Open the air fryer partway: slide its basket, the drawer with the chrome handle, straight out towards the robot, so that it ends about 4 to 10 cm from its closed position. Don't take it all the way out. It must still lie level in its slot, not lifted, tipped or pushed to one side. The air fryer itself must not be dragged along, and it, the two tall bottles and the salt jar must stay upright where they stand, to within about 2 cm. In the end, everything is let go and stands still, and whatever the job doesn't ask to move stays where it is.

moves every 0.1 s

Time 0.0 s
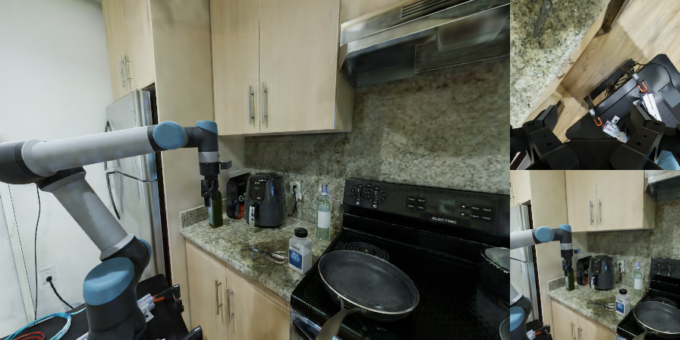C507 R455553420502600499495499400085

R503503508502496497500
R506506516503493494500
R513512534507484488500
R516516545509479484500
R520520555511474481500
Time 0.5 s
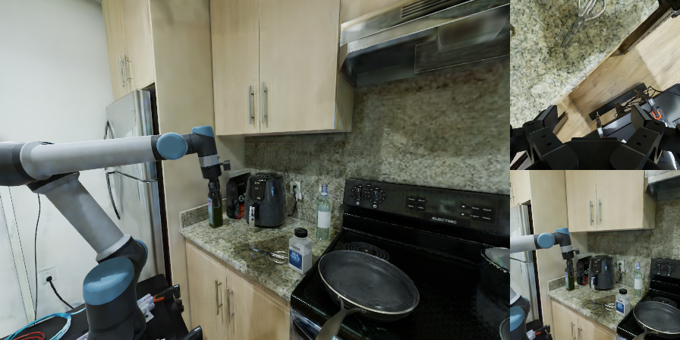C507 R460557433517598510516507401085

R519520557511474480500
R520521558511473480500
R519522558511473480500
R520522558511473480500
R519522558511473480500
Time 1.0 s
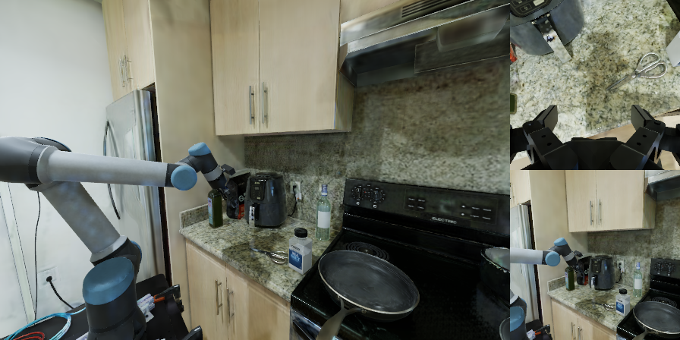C507 R470565459538584538557511419085

R519522557510474481500
R518522555510475481500
R515519547509478484500
R512517539508481486500
R507511525504488492500
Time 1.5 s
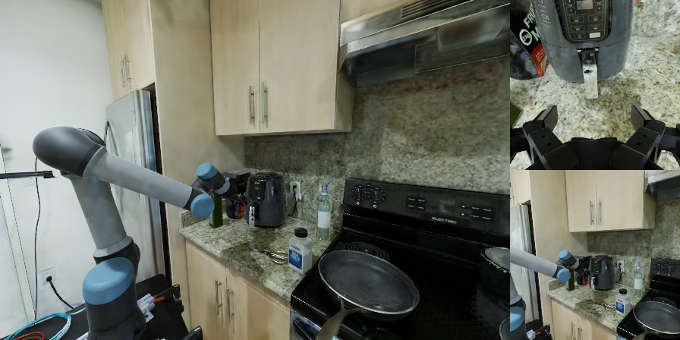C507 R478572481541566563583501445085

R503509514502493496500
R500504505
R499504502
R499502500
R499503499
R499503499
R499502500
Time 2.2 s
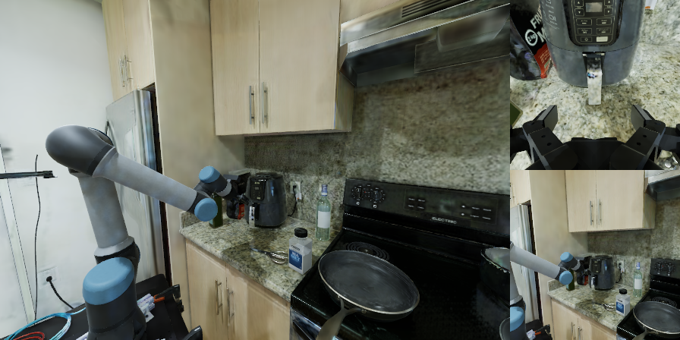C507 R479573483539564566586500448085

hold
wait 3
R504506506
R508511512
R515519523
R519523529500499499500
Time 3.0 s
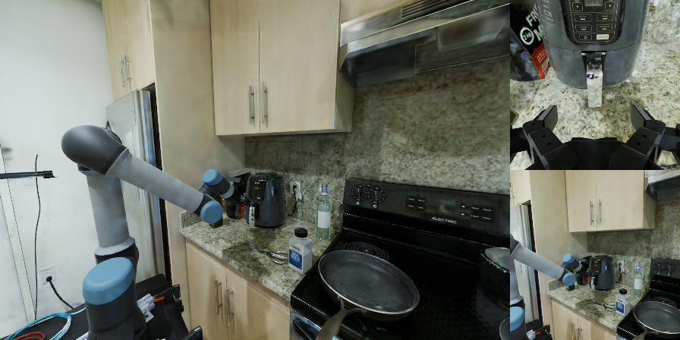C507 R482578489539565566586500449085

R522527534500498499500
R522527534
R520526532501498500500
R518525530
R514520524
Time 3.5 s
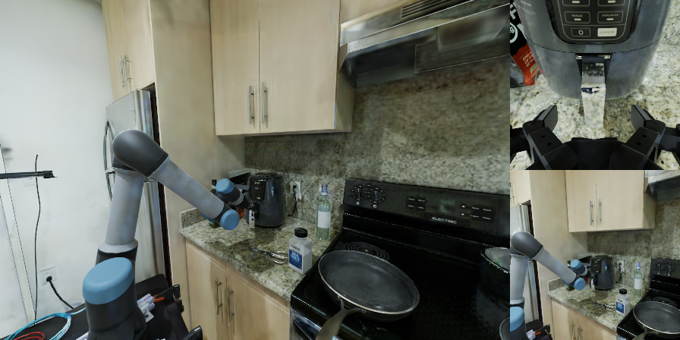C507 R491591502537564567587501451085

R512516521
R508509513
R505505508
R502500503
R501499502
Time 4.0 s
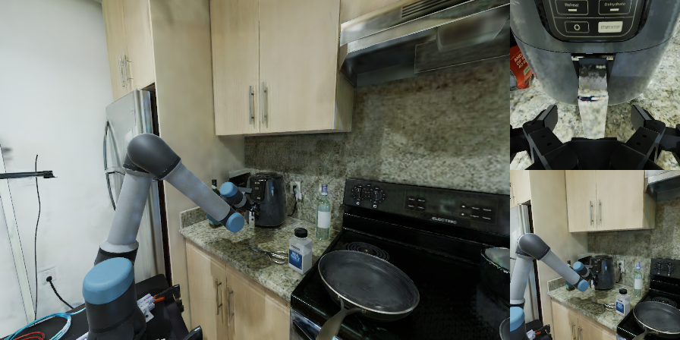C507 R493595507537564567587500451085

R501498501
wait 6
R500500501500500500460
R500500501500500500460
R500500501500500500460
R500500501500500500460
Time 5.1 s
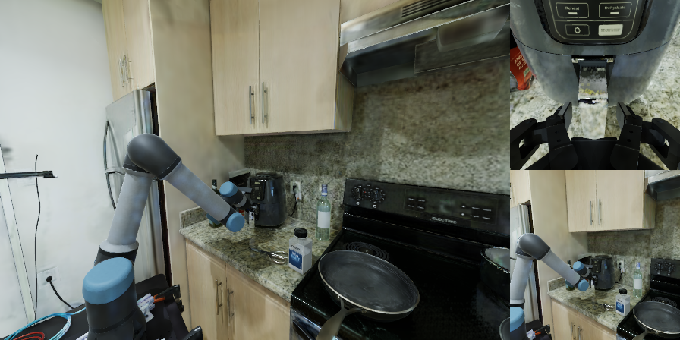C507 R493594507537564567587500451049

R500500501500500500460
R500500500500500500460
R500500500500500500466
R500500500500500500471
R499500498500500500471
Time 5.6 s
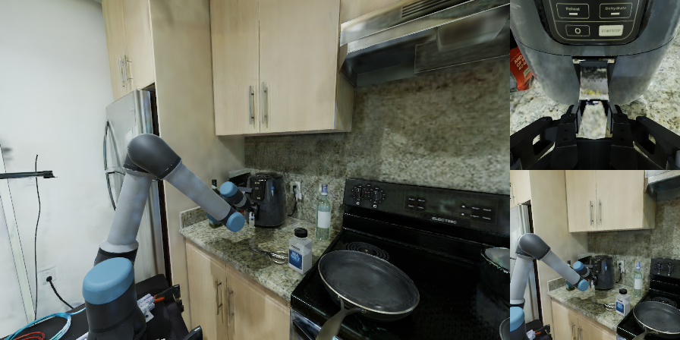C507 R493594507538564567587500451030

R498500496500500500471
R495500492
R493500488
R491500484
R490499481
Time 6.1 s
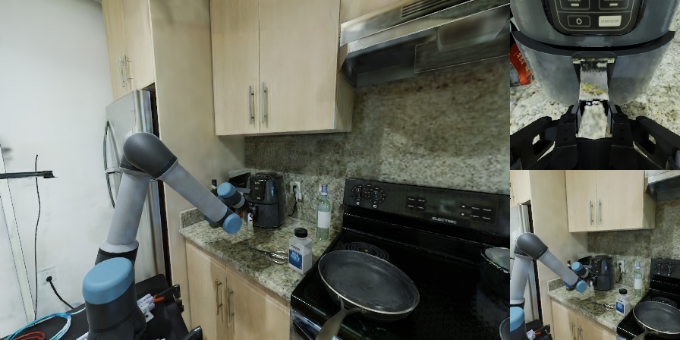C507 R491594503537564567587500451030

R489499480
R489499479
R489499481
R489499482
R492498487
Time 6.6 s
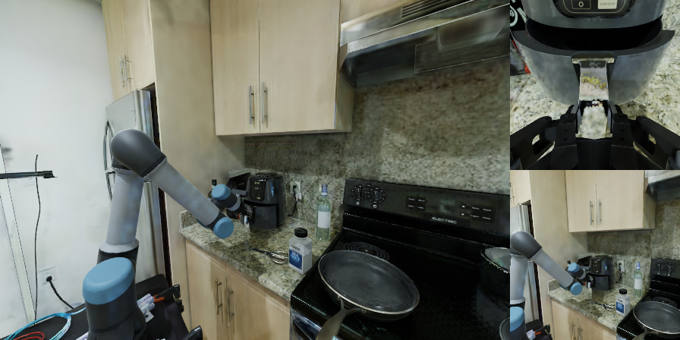C507 R486595495537564567587500451030

R495498491
R498498496
R499498498
hold
hold
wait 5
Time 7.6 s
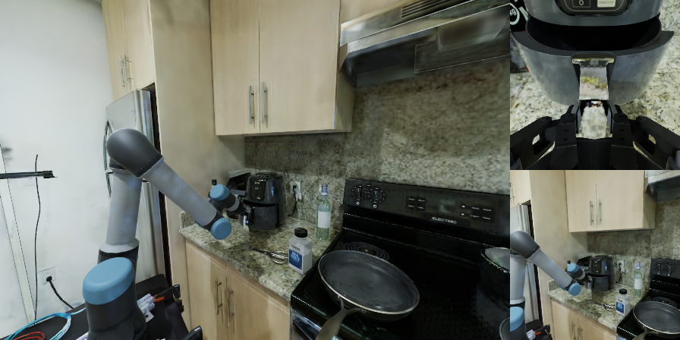C507 R486594493538564567587500451030

hold
R499500500500500500540
R499500500500500500540
R500500500500500500540
R500500500500500500540
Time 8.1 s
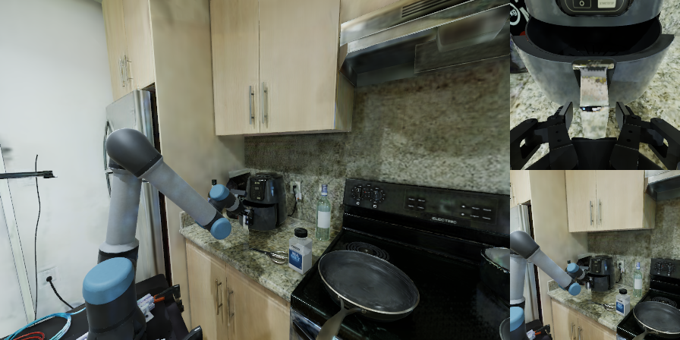C507 R485594493538564567587500451057

R498497496499500500534
R496494493499500500522
R492486484500500500509
R489481479
R486477474
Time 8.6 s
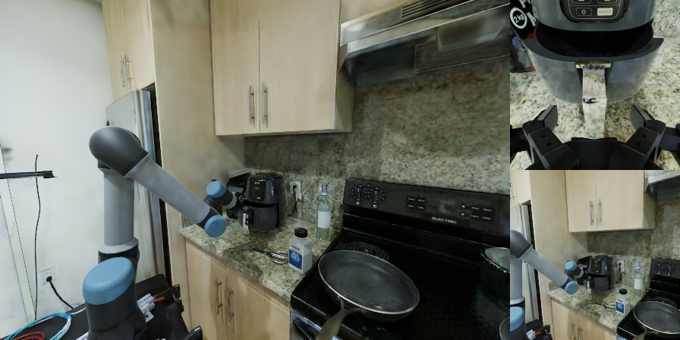C507 R482588488538564567587500451085

R485477473
R485477473
R486478474
R490485482
R494492489
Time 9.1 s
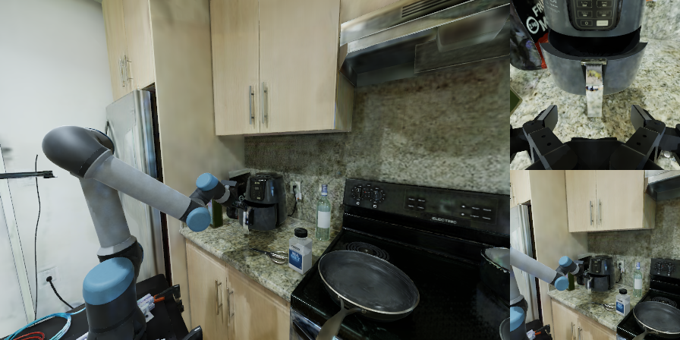C507 R476578477538564567587500451085

R498498496
R499501498
R500502499
R500502499
hold
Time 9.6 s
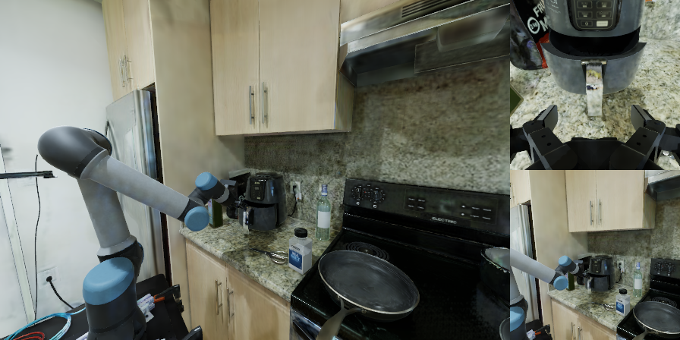C507 R476578477538564567587500451085

hold
hold
hold
hold
hold
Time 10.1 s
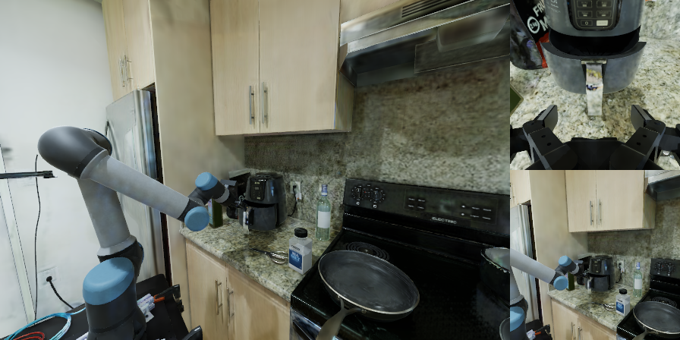C507 R476578477538564567587500451085

hold
hold
hold
hold
hold
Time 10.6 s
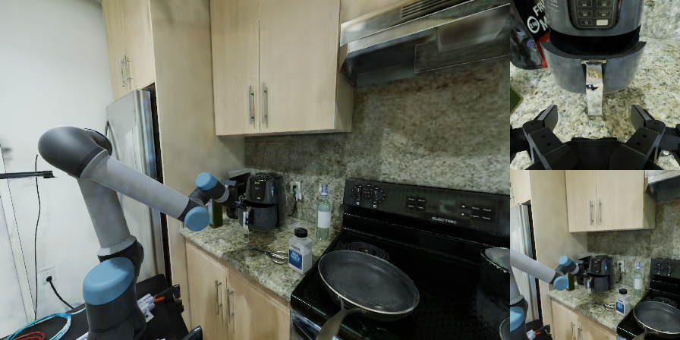C507 R476578476538564567587500451085

done
